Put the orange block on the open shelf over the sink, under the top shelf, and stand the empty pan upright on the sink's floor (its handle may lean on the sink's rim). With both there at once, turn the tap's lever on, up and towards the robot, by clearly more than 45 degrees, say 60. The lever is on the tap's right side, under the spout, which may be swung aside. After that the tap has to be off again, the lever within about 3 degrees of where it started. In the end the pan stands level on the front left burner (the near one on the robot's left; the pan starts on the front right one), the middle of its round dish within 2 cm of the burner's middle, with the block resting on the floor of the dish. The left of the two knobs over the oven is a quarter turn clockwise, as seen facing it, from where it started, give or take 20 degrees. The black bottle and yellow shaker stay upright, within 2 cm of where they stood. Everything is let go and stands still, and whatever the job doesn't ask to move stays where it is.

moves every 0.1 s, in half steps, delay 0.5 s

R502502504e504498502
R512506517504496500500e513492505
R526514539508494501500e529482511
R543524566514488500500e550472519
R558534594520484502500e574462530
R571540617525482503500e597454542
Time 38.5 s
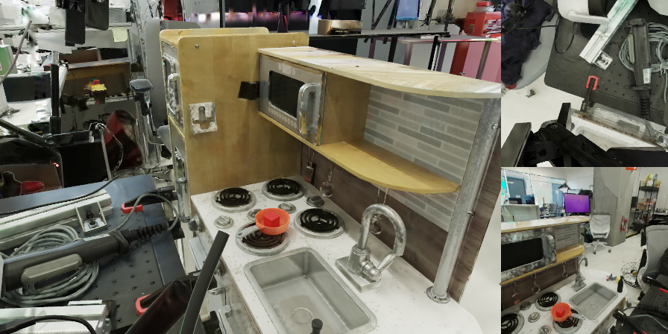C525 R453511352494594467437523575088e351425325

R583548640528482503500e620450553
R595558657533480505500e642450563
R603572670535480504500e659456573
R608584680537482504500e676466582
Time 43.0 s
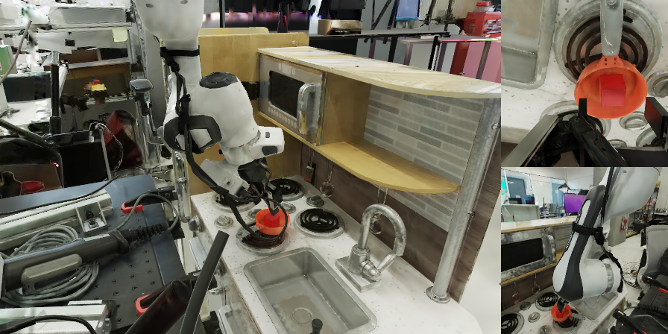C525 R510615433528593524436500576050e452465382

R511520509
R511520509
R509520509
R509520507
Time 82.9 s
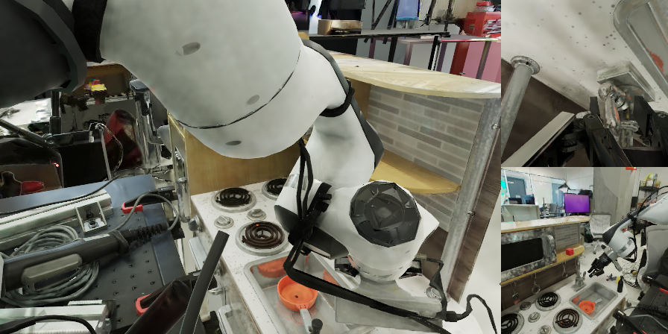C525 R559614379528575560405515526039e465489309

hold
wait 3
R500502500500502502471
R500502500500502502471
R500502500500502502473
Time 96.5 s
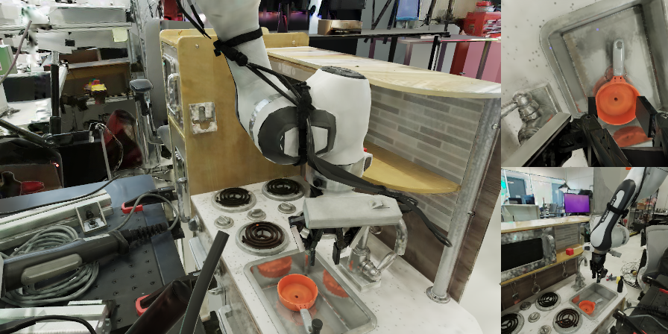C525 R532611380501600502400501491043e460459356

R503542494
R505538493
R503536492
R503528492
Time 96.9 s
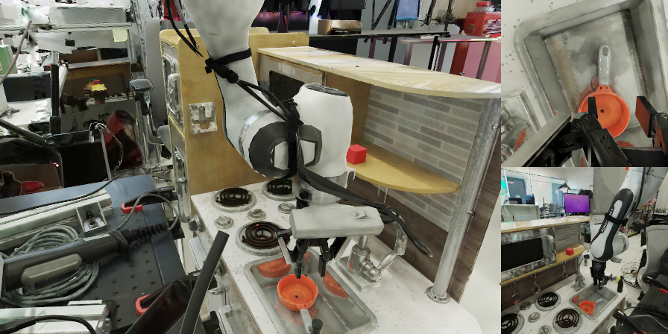C525 R527619380499600498401499489043e461463360

R503526492
R503524492
R503524492
R503524490
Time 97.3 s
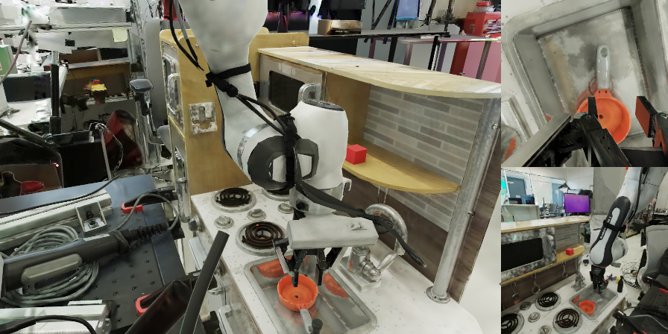C525 R527625381499600497401498489043e462467361

R503520490
R503514490
R503510490
R503506488
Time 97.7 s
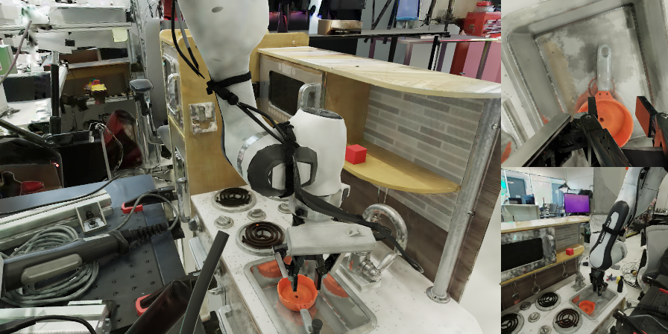C525 R527627381499600497401498489043e463469362

R503506488
R503506488
R501506490
R499504494
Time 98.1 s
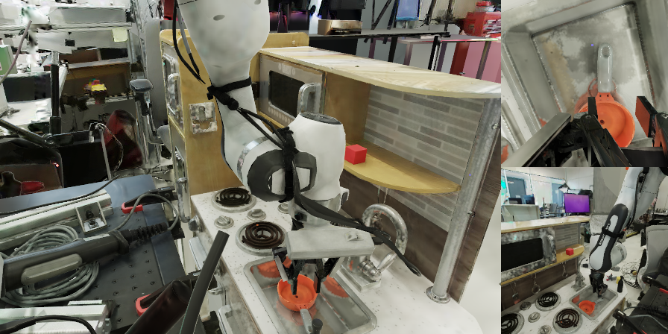C525 R527629381499600497401498489043e464471362

R498502496
hold
hold
hold
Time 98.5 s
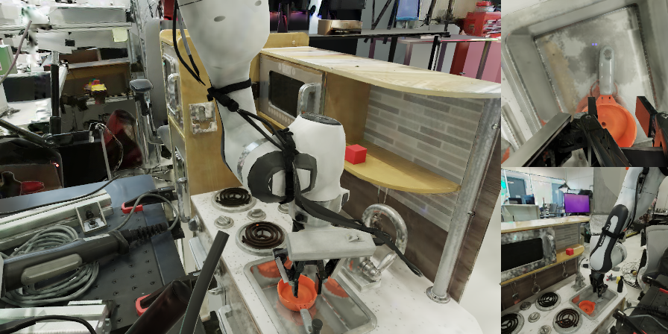C525 R527629380500600497401499489043e464471362

hold
hold
hold
hold
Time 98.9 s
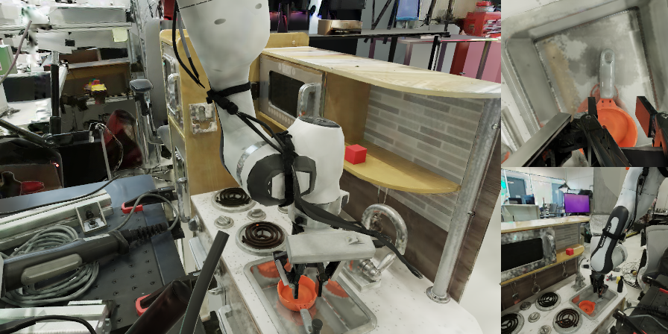C525 R527630380500600496401500489043e464472362

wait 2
R498512500
R498526498
R498546498
R502558498
R506558499
R512556503
R517548504
R517542504
R517536504
R517534504
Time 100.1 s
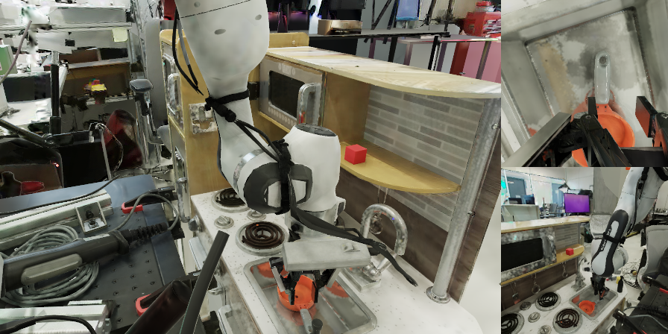C525 R525635379499600496401499489043e465475363

R517526504
R515526504
R515526504
R514526502
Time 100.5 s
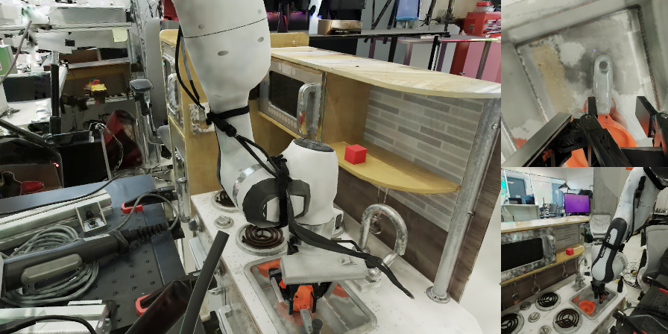C525 R525640379499600496401499488043e466480363

R512522503
R512518503
R512514503
R513510505
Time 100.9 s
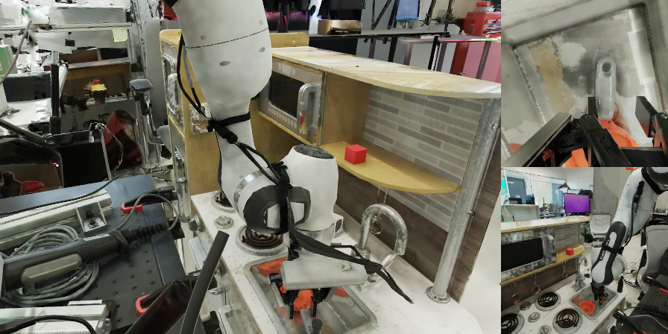C525 R525643379499600496401499488043e466483363

R513510505
R512510503
R508510503
R506508501
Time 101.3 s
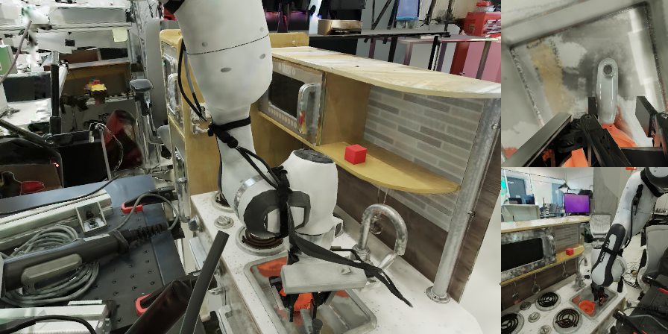C525 R525645379500600496401499488043e467484363

R502504500
hold
hold
hold
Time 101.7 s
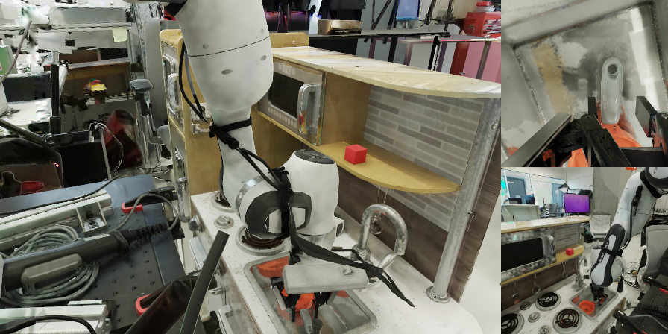C525 R527645379500600496401500488043e467485363

hold
hold
hold
hold
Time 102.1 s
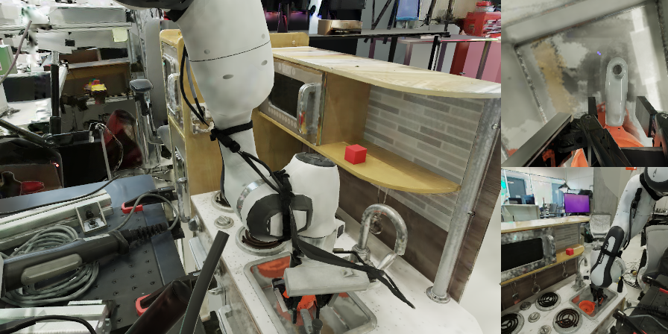C525 R527646379500600496401500488043e467486363

hold
R496498502
R496498502
R496498502500500502460
R498498502500500500460
R498498502502500500460
R498496502502500500469
R498496502502500500478
R498498502502500500482
R498498502502500500482
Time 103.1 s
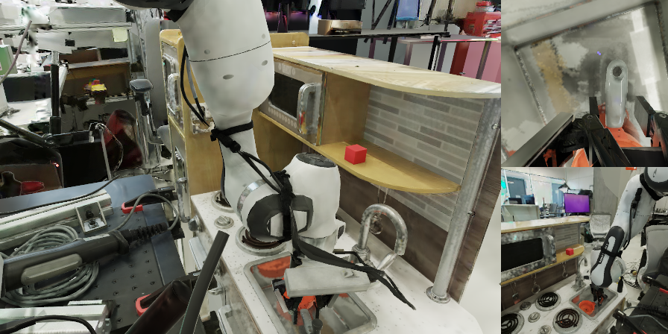C525 R527646379500600496401500489027e467486363

R498498502502500500482
hold
hold
hold
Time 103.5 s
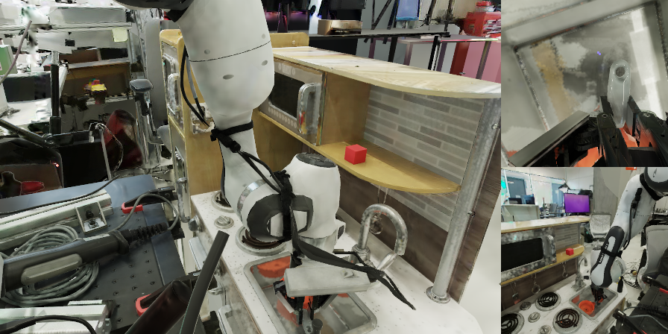C525 R527646379500600496401500489019e467486363

hold
R498480500
R496460498
R494426499
R492396497
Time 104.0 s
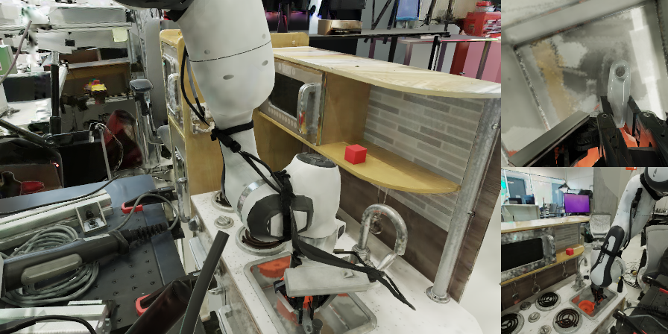C525 R527646379500600497401500489019e467485363

R484376500
R474368505498500502490
R454386523498504504490
R440406541496508504490
R428440558496512504490
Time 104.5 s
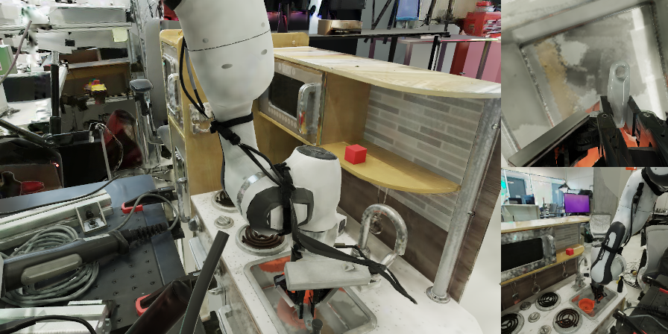C525 R528639379501600497401501489019e466479362

R423466571496516502490
R428484574496516502490
R435492571496518500490
R445494570496518498490
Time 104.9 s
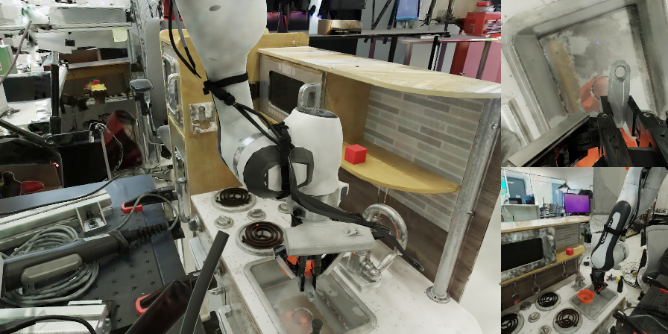C525 R525622382501600498401501490019e461466363

R451492568496520496490
R469492548496516496490
R471492549496514496490
R472492553495516494490
